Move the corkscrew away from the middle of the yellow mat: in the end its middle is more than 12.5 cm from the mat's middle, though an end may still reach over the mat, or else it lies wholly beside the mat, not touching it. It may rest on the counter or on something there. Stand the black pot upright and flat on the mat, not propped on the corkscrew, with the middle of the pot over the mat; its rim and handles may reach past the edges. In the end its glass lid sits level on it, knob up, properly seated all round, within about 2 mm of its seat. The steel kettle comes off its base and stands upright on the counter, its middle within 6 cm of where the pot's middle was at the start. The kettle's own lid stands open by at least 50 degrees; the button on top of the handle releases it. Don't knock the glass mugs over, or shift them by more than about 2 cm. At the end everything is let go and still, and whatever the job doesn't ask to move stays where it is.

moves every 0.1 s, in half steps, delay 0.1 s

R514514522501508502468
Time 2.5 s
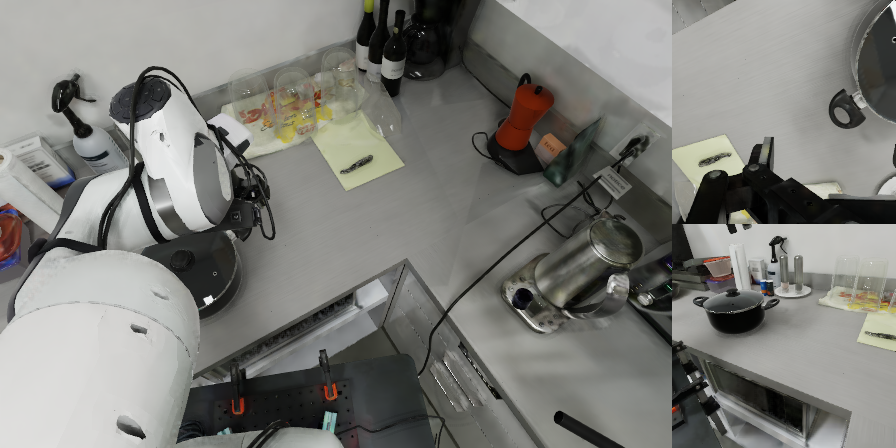C560 R452659350507598520401509491088e472564224

R528528546501516502468
R528526546503516501472
R538534563503518501482
R542536573503522501492
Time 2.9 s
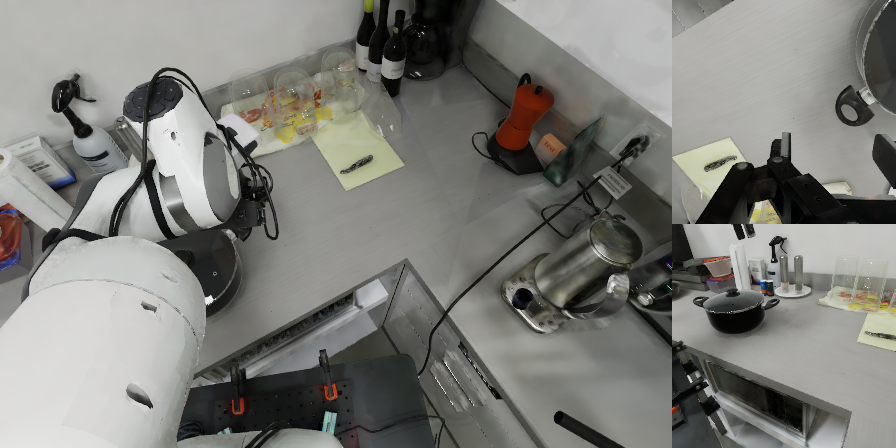C560 R455662353507598519400508496060e471563228

R548540583505526501500
R552544590505528501500
R553548592504528502500
R553548592503528501500
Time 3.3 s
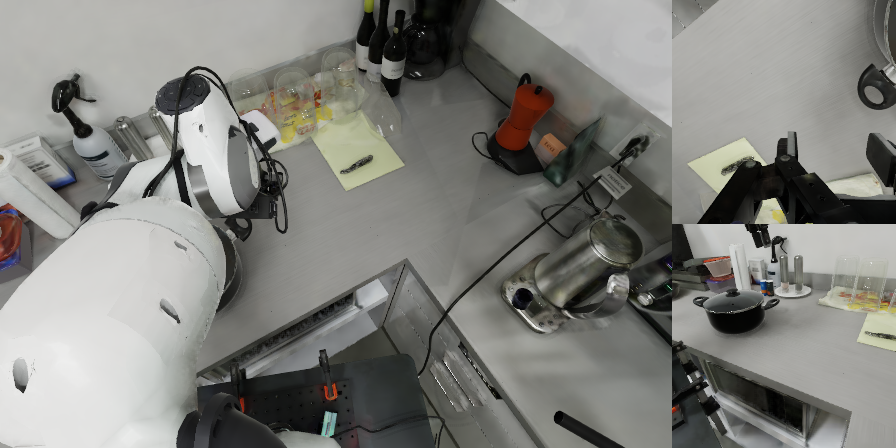C560 R461667362508598520401507508056e470562239

R553548594503528501500
R553548594504528500500
R553548594505528501500
R553548594505528501500
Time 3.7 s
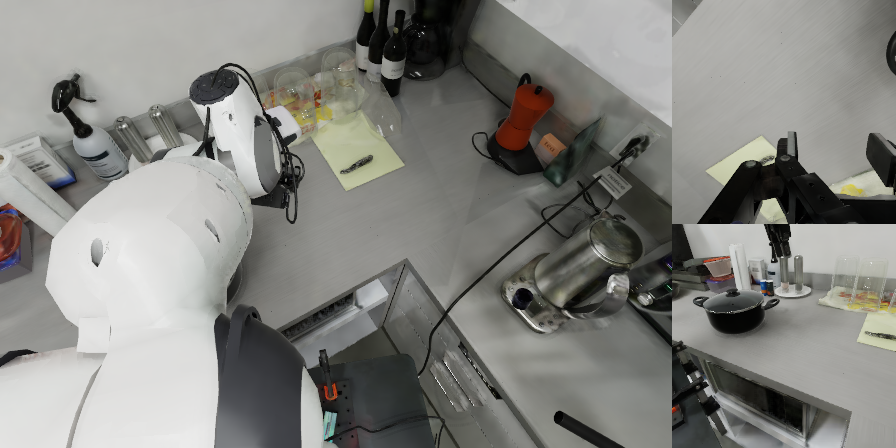C560 R468674374510598520403506522056e471563253

R552548593505528501500
R554546593505528501500
R553546594505528501500
R554548593505528501500
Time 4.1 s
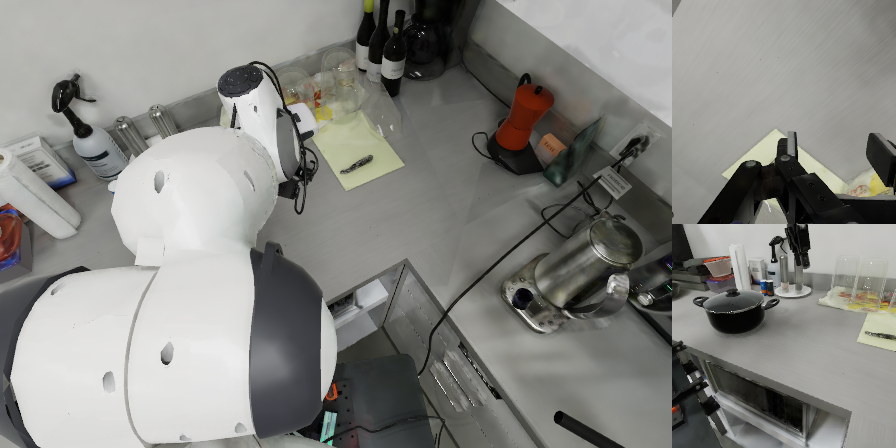C560 R475681385512597520406504535056e473566266

R554548593505528501500
R554548593504528500500
R554548593504528500500
R553548594504528500500
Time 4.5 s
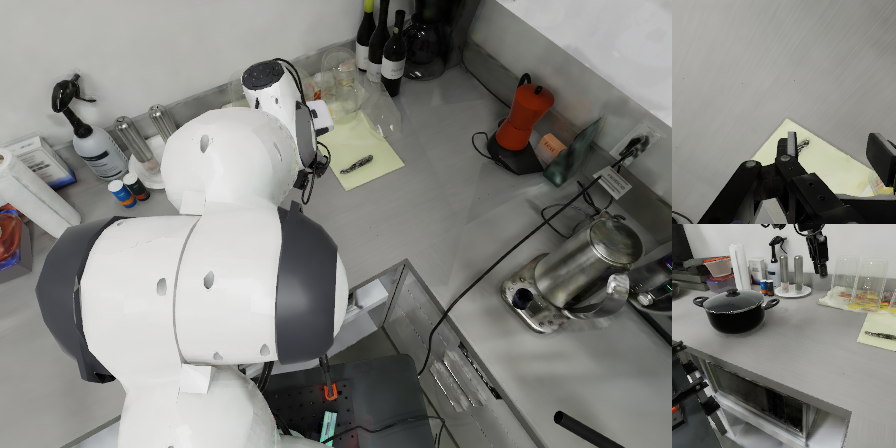C560 R482688396513597519412503548056e475571279

R553550594505528501500
R554550593505528501500
R554550593504528500500
R554548593504528500500
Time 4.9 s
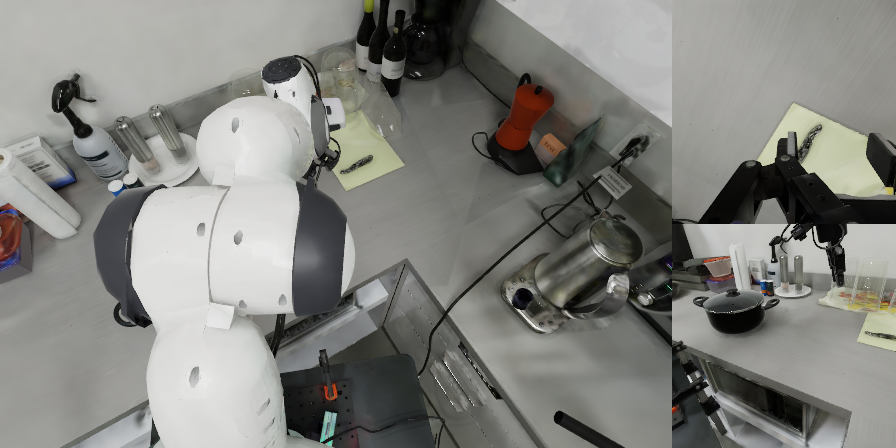C560 R489695407515597519419501559056e477579290

R554548593503528501500
R553548592503528501500
R553550587501530502500
R552550585502530503500
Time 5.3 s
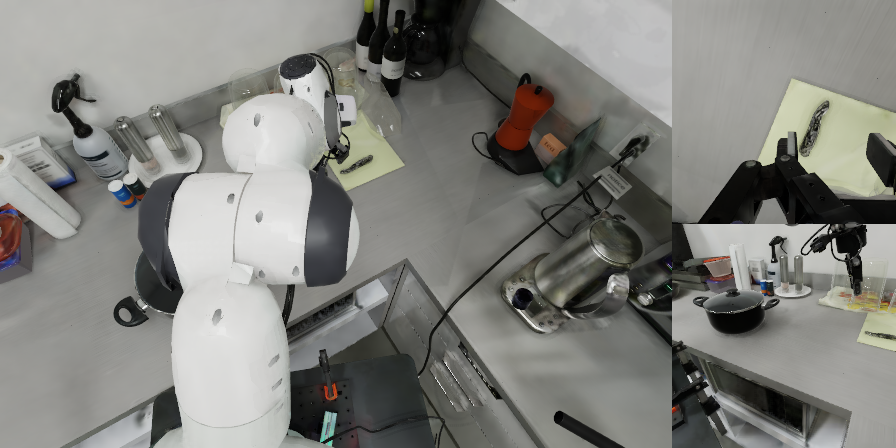C560 R497702420517596520427499569056e478588300

R549546580500528504500
R537536564499522503500
R533530557499520503500
R527524549498518501500
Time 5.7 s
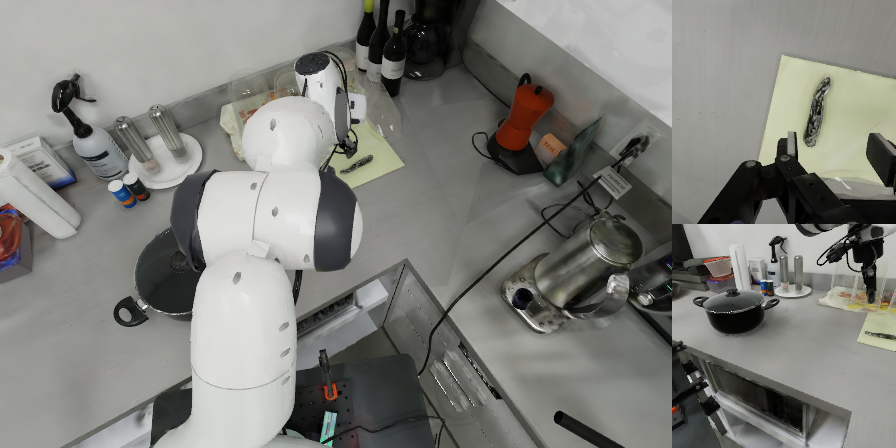C560 R503708430518596519436497577056e480599309

R524520544498516501500
R523518538498514501500
R521516531498512501500
R517514525498510501500
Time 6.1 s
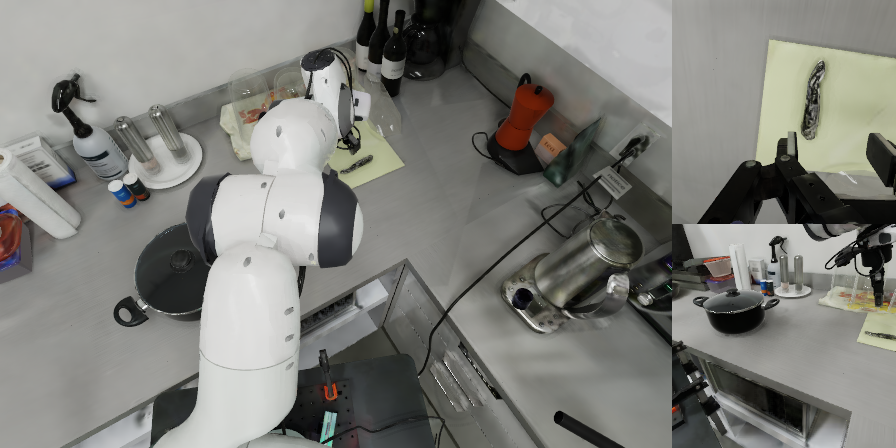C560 R506711435519596519441496581056e481606313

R515512521499510503500
R515512517499510503500
R514510515498510501500
R516510514497510502500
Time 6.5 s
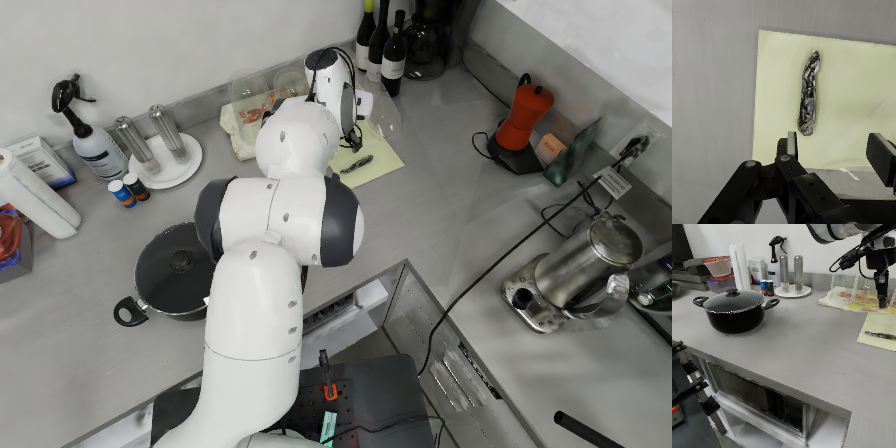C560 R508713439520596519444495583056e481610315

R511506510497508502500
R509504506497506502500
R505502501
R503500498
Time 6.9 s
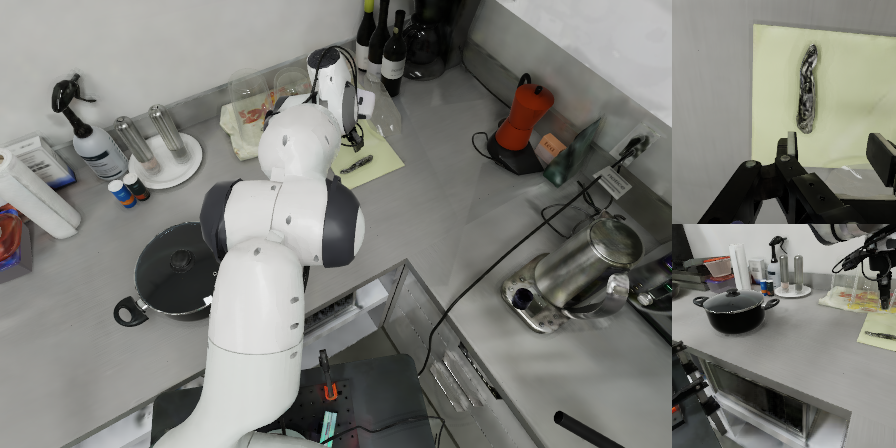C560 R509714440520596519446495584056e481613316

R502500496
R502500496
R502500496
hold
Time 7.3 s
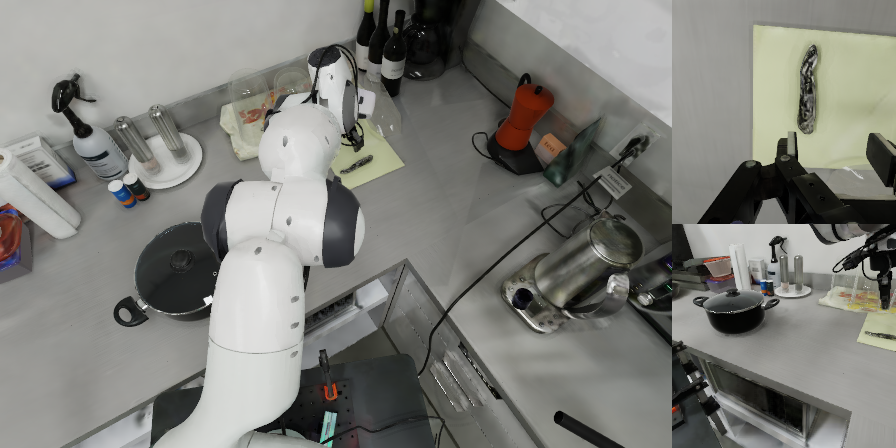C560 R509714440519597517446496584056e482614316

hold
hold
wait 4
R503530501
R505558501500498500500
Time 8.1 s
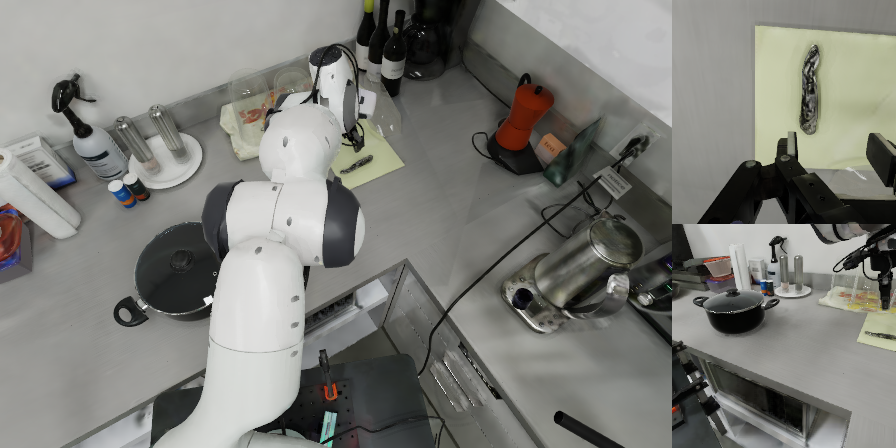C560 R510714440519597517447496585056e482615317

R505560501
R509576506503496498500
R511578514506494499500
R510564517506494499500
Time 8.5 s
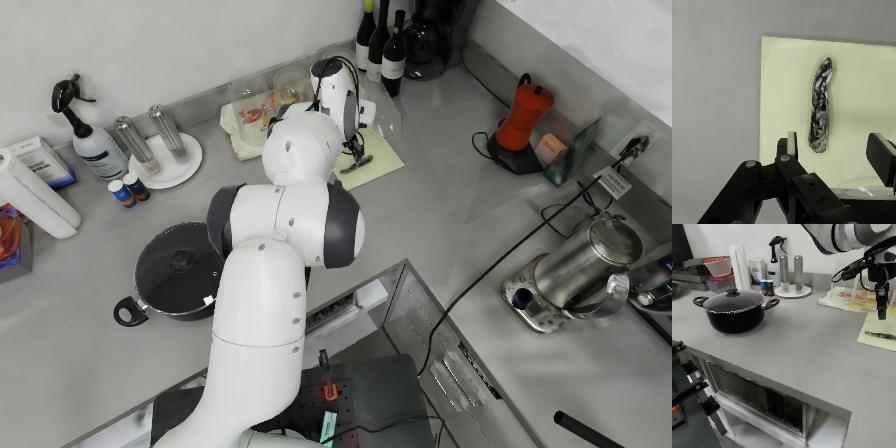C560 R510723438519597514447498585056e482619318

R511560519507496500500
R511550522507496500500
R512544523507496500500
R511532522507496500500
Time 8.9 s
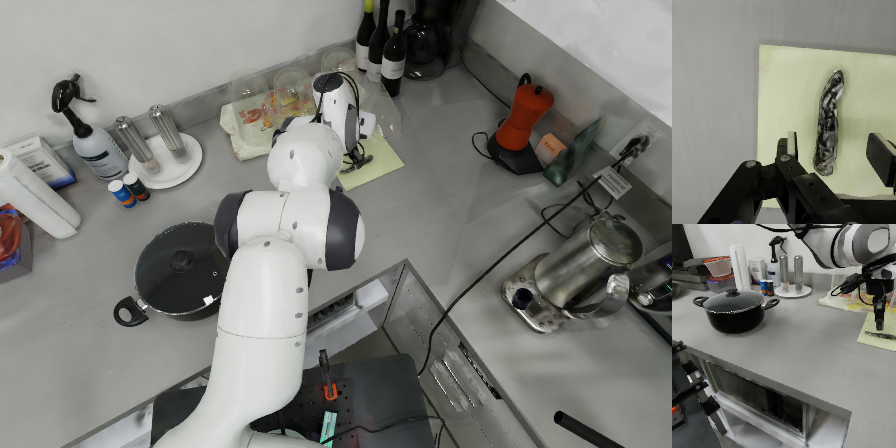C560 R511732439520597514447498585056e482625320

R511528522507496500500
R510524520507496500500
R510522520505496501500
R510522517505496501500
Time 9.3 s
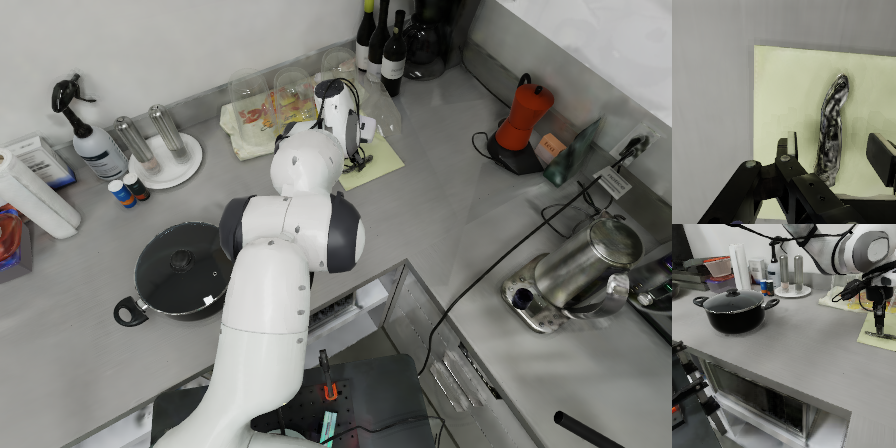C560 R512737439520597515447498584056e483629321

R510518517505496501500
R509518515505496501500
R508518514505496501500
R508516514505496501500
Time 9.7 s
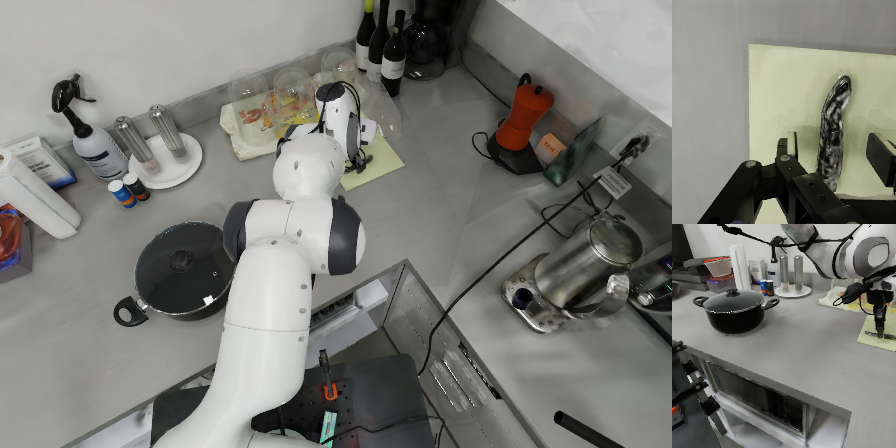C560 R512739440520597515447498585056e483633321

R507512512505496501500
R507506512505496501500
R506502510505496501500
R506500510505496501500
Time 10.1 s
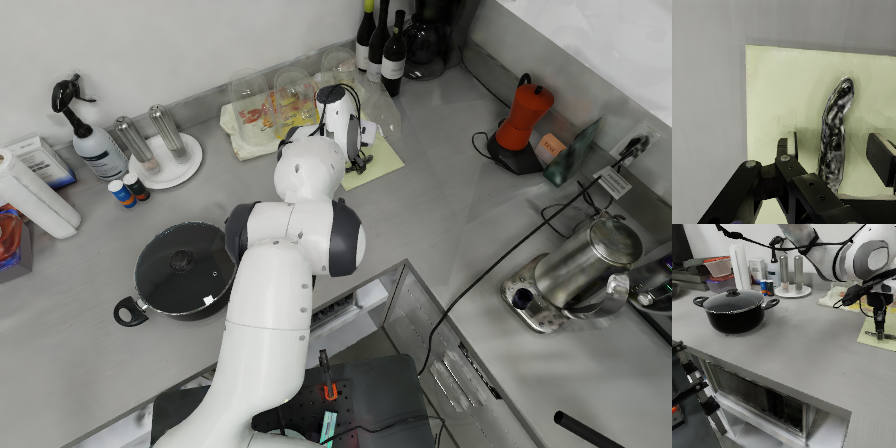C560 R513741441520597515447498585056e483634321

R506500510505496501460
R505502509504496502460
R503504505503496501460
R499502503501498502460
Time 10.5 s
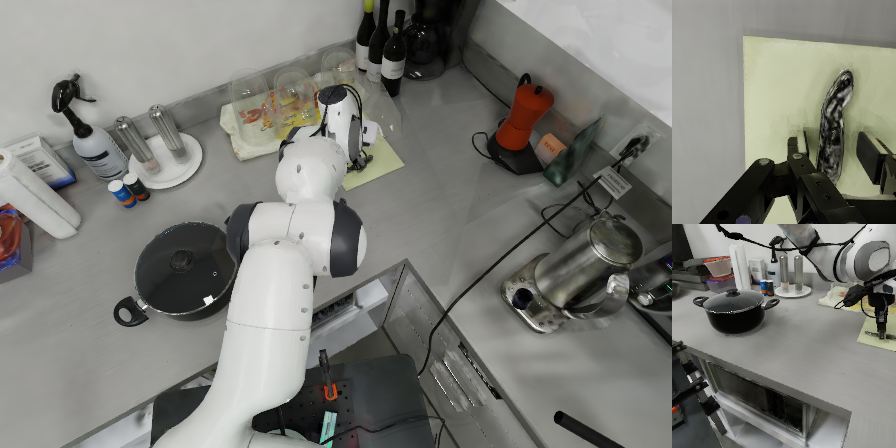C560 R514741442520597517446497584037e484635321

R495502503501498502468
R494500501501498502478
R494500501501500502480
R497500499498500501480
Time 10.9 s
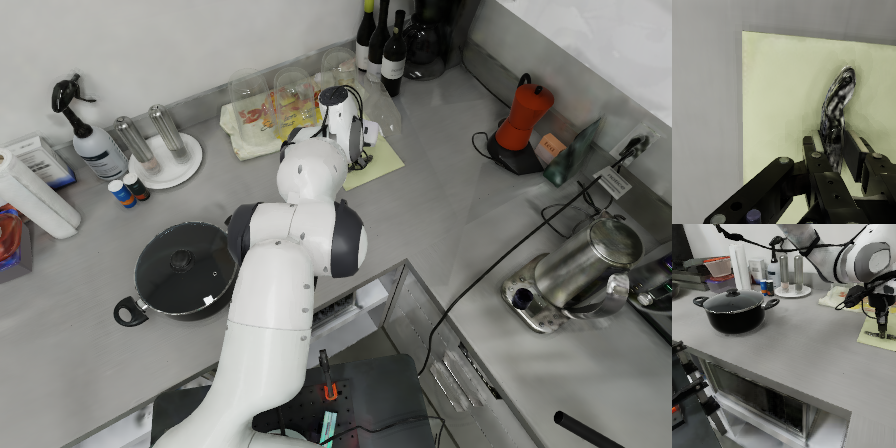C560 R514741442520596518445496583021e484635321

R499500498498500501480
hold
hold
hold
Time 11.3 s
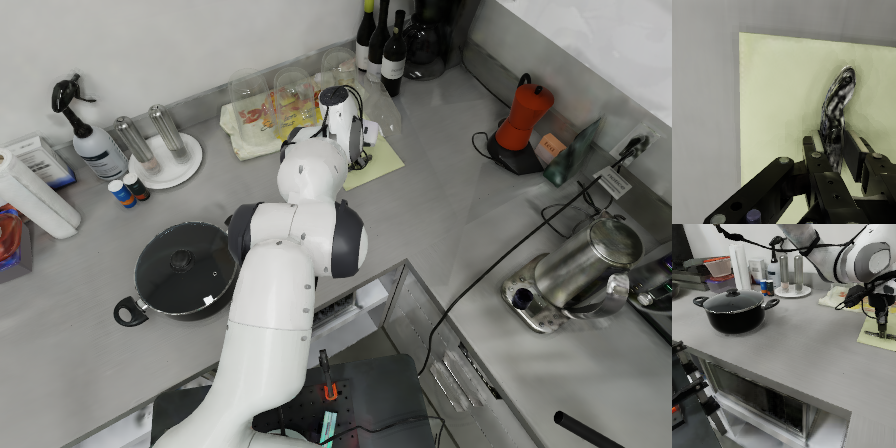C560 R513741442519596518445495583021e484635321

hold
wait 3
R500500496
hold
hold
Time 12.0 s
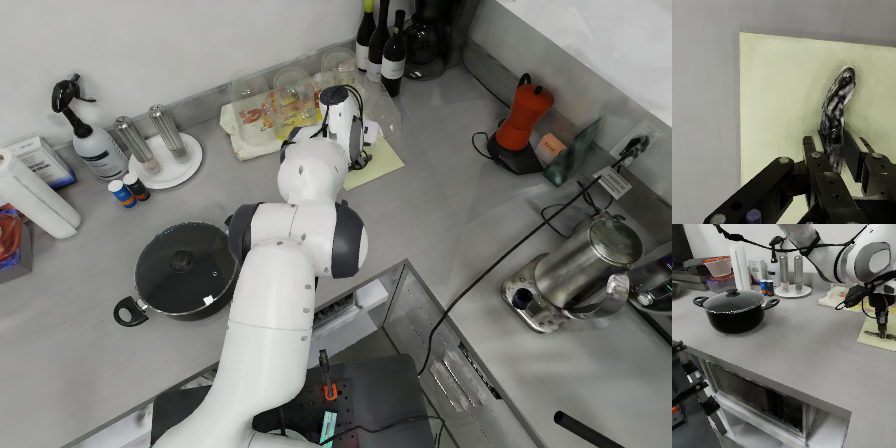C560 R513741442519597518445496583021e484635321

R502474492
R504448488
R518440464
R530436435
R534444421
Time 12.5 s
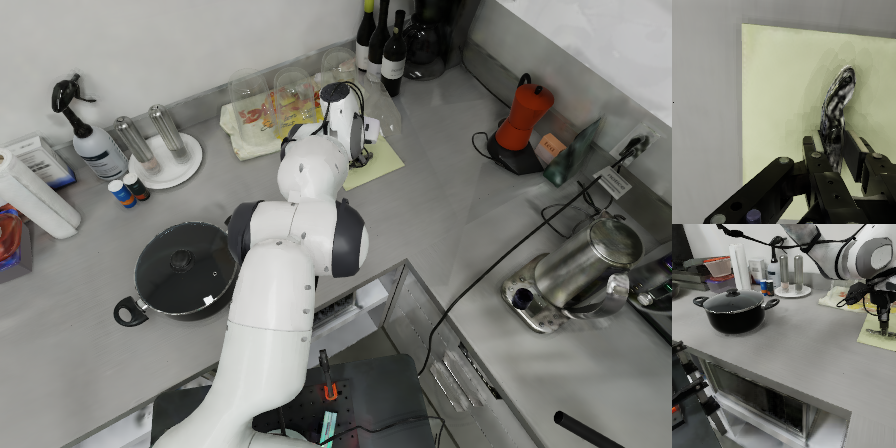C560 R515738442519597518445496583021e485632321

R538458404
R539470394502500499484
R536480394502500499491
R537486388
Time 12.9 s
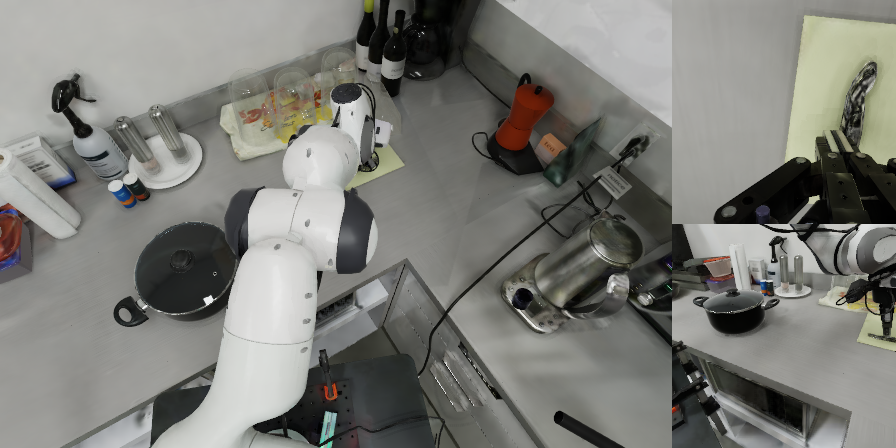C560 R521734433518597516446496584002e487621318

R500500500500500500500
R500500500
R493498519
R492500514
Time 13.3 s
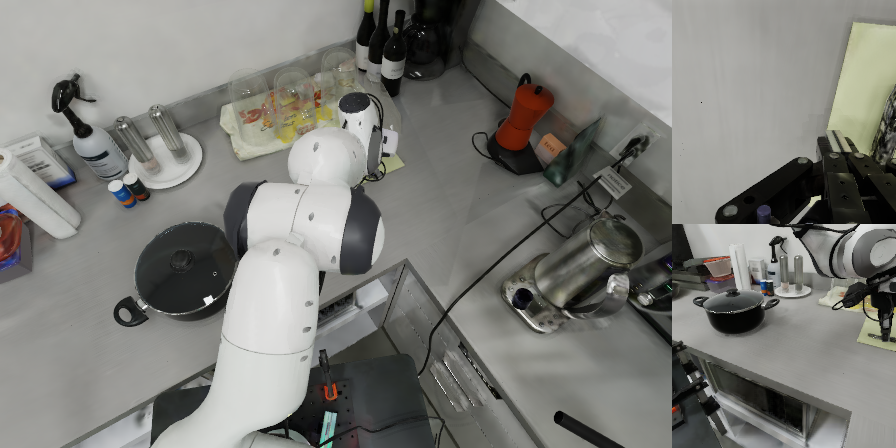C560 R524734427518597516446496584001e488615316

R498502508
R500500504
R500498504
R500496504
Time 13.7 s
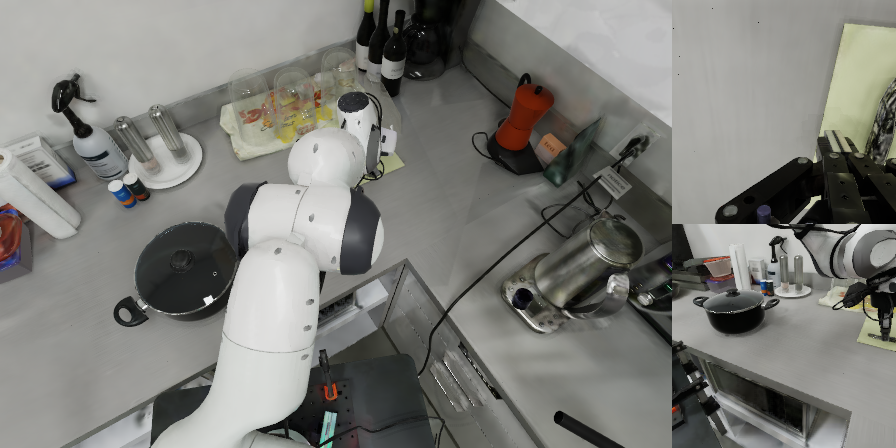C560 R523735428517597516446496584001e488616316

R499496503
hold
hold
R503500498
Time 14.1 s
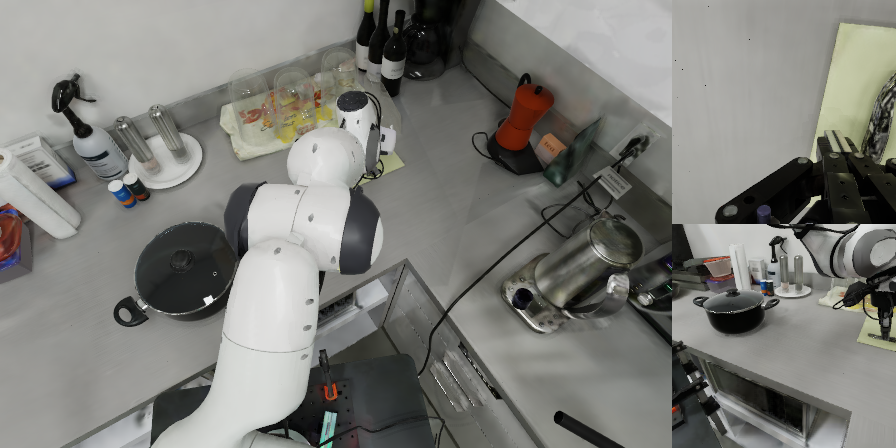C560 R522734429517597517445496584001e488616316

R505500497
R503500498
hold
hold
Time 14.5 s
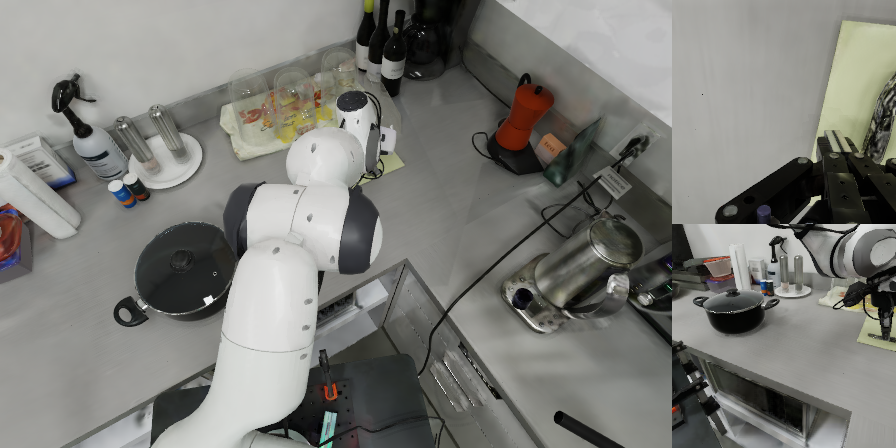C560 R523734429518597516445496584001e488616316

hold
hold
R485496525500504500540
R474492546500506500540
R473492552500504500540
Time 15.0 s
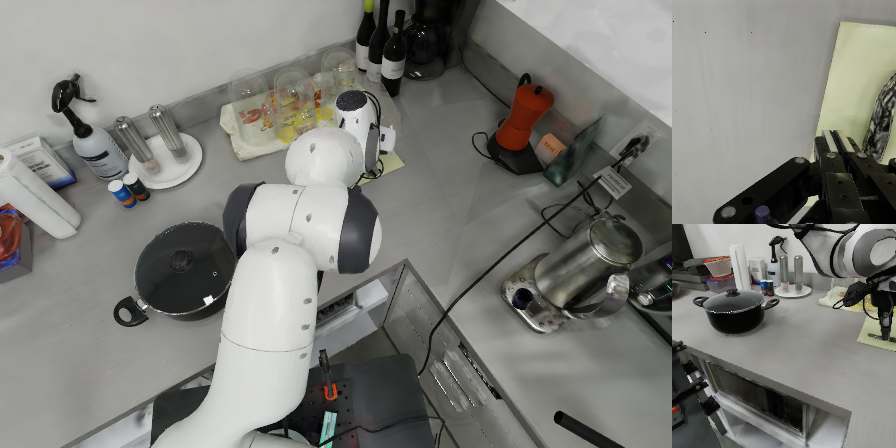C560 R522734429518597516446496584009e487617317

R474504558501504502539
R485518556501504502529
R493526554502504499520
R498524543502504499511
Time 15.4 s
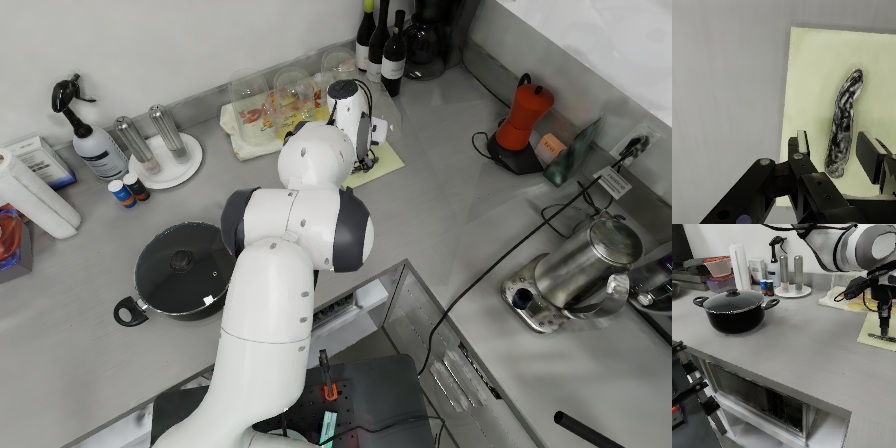C560 R517733436518597515447496585046e485623319

R504526533
R508524525
R511522519
R512520516
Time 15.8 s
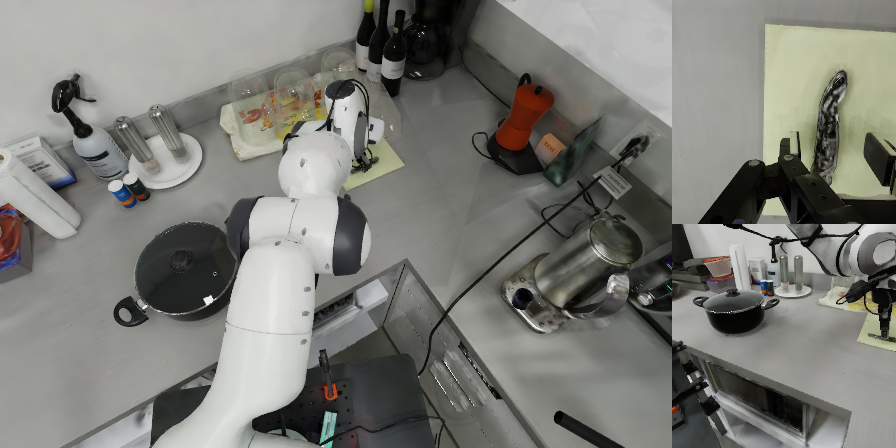C560 R516737439518597515448496585052e485630321

R511516514
R512516512
R511516510
R512516509
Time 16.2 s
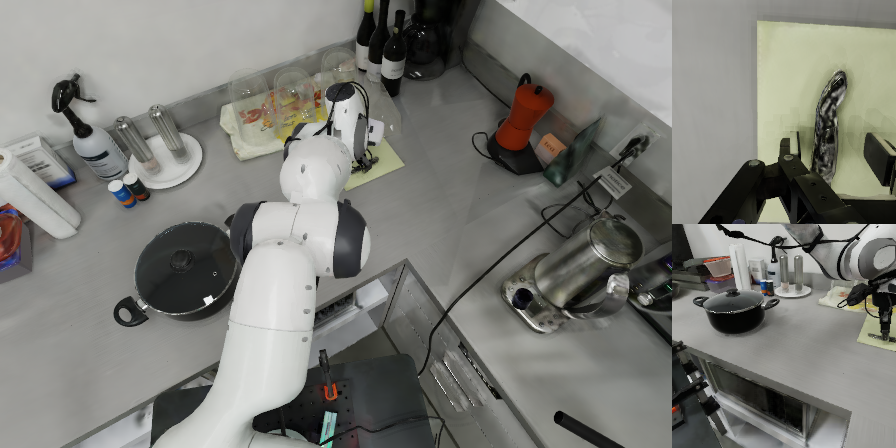C560 R517740441518597515448497585052e485635321

R511510507
R510506505
R512502504
R511500503
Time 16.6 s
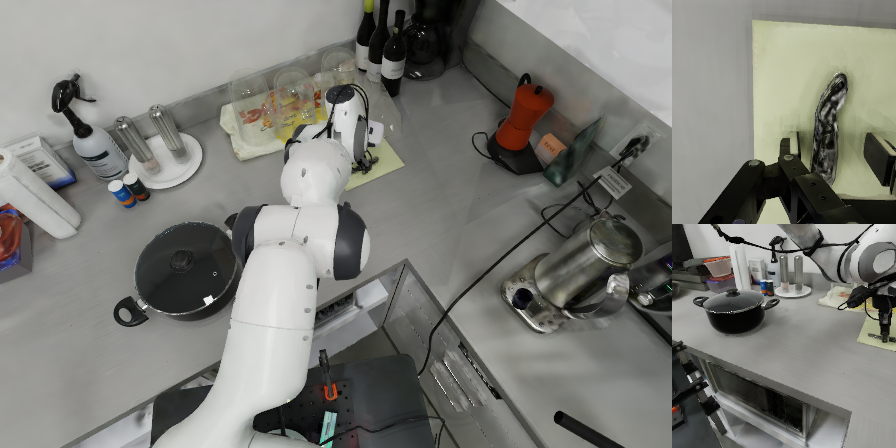C560 R517742441519597515448496585052e485637321

R511498503501502502460
R511500503501502502460
R510500501501500502460
R507502500501500502462
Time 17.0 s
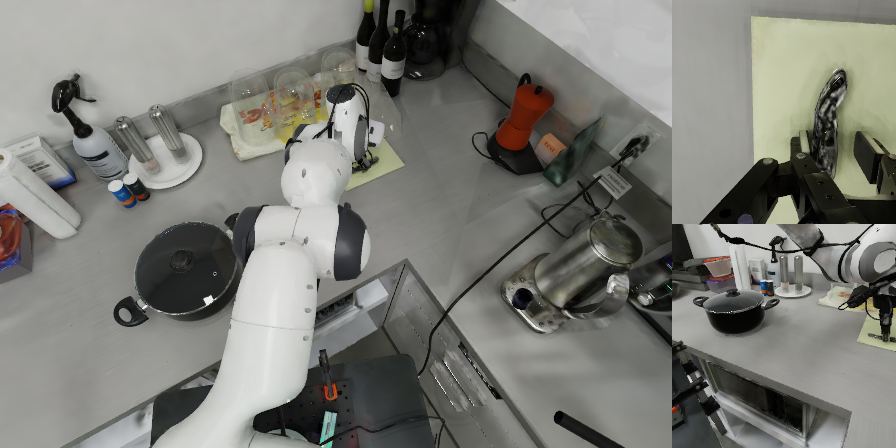C560 R517741442519597515449496586033e485637321

R503502501501500502472
R498502501501500502479
R496502500501498502479
R496502500501498502479
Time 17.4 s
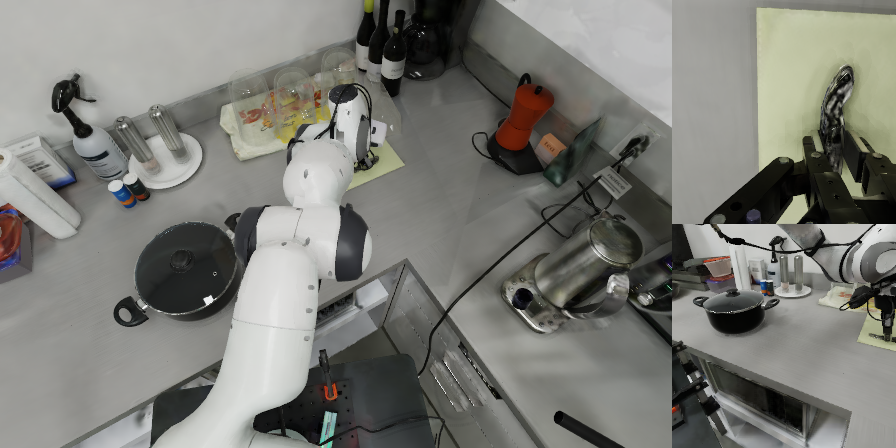C560 R519741442519597516449496586021e486638321

R496502500
R496502500
R496502500
R496502500
R496502500
hold
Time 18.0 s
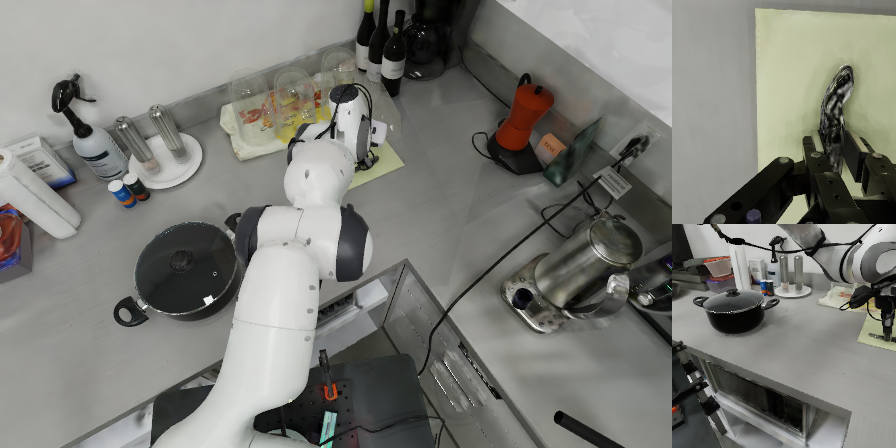C560 R518741442518597516449496586021e486638321

hold
hold
R505474490
R509448480
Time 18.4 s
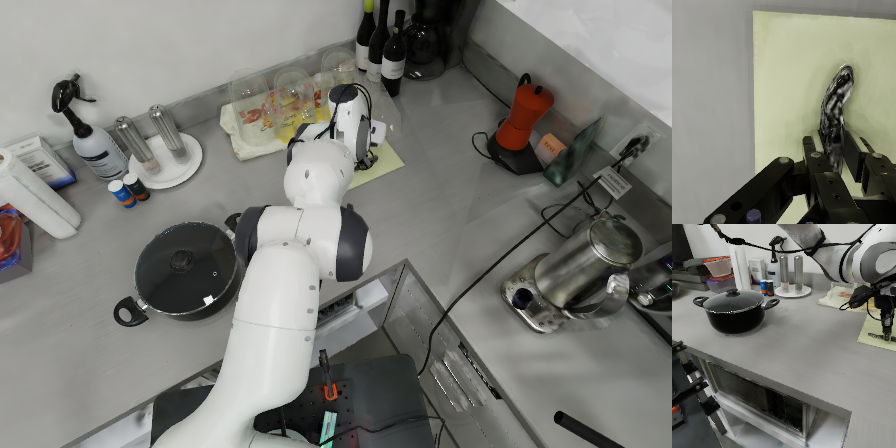C560 R518741442518597516448495585021e486637321

R522444451
R532444426
R541448402
R533458412
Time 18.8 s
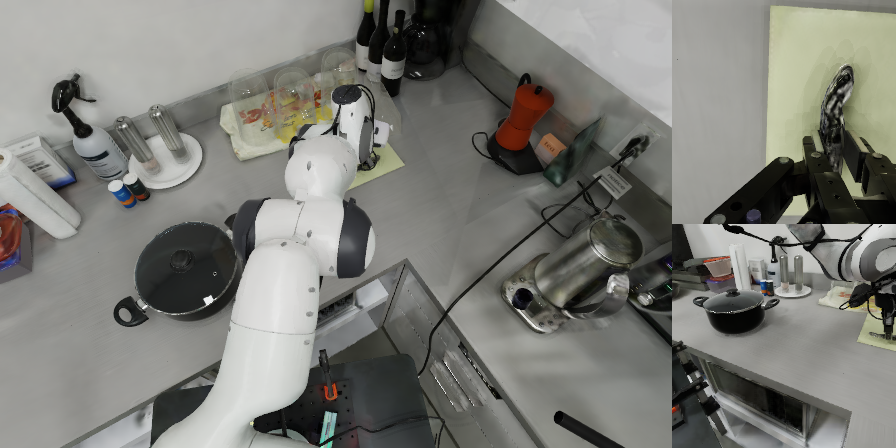C560 R520738439517597518448494585021e487630320

R532464403
R534468398
R535470397
R536470405
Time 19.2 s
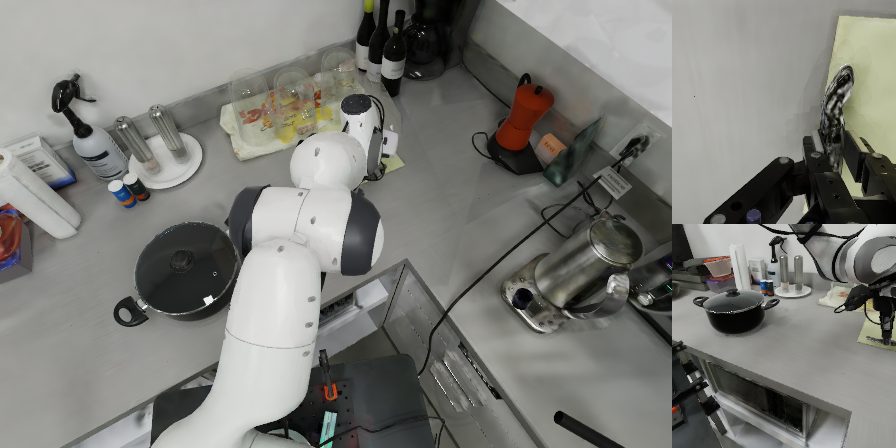C560 R524737428516597517448493585021e489619317

R532482422
R528492438
R523500453
R522502463
